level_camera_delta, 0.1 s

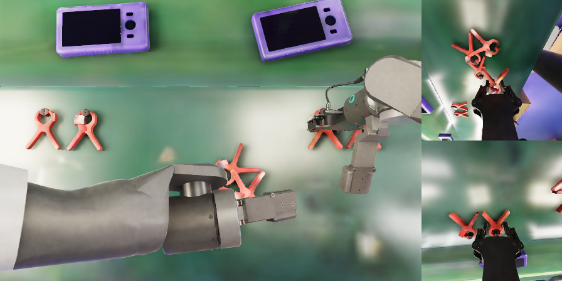R 233 680 140, -7 100 2, -100 -7 0, 47. L -20 619 -27, -2 100 0, 11 0 -99, 31. Camera 696, -1 99 16, 100 1 0

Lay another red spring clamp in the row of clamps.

R500500500500500500501 L487484512500509500486
